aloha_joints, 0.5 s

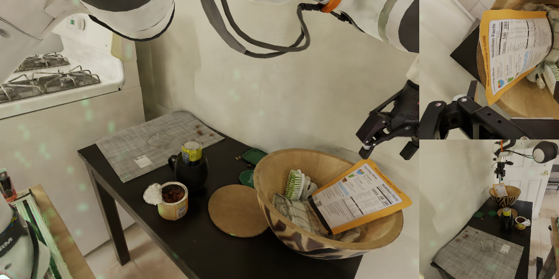R joints -18 49 -28 -59 28 104 -93, 649 -410 236, 7 8 -99, -74 67 1, 88. Camera 107 -424 514, 60 59 -54, 72 -69 4
[-0.321, 0.856, -0.485, -1.034, 0.492, 1.813, -1.615, 1.00]

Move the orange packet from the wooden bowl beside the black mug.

[-0.316, 0.880, -0.482, -1.104, 0.507, 1.930, -1.672, 1.00]
